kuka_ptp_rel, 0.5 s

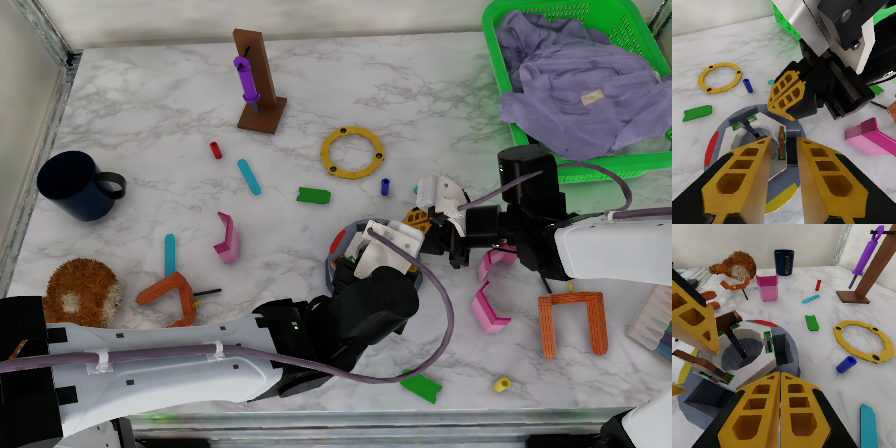R joints 19 101 38 22 -54 -38, 304 -62 63, 17 90 -40, 98 -17 3, 0. L joints -66 94 45 11 -31 -22, 244 -45 91, 73 -42 -55, -49 -87 1, 23. Camera -4 8 696, 45 4 -89, -1 -100 -5

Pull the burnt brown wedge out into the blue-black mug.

R: PTP_REL {A1 0.00, A2 0.05, A3 0.00, A4 0.08, A5 -0.05, A6 0.06}
L: PTP_REL {A1 -0.02, A2 -0.05, A3 0.03, A4 0.00, A5 0.11, A6 0.08}
L: GRIP(0.0)
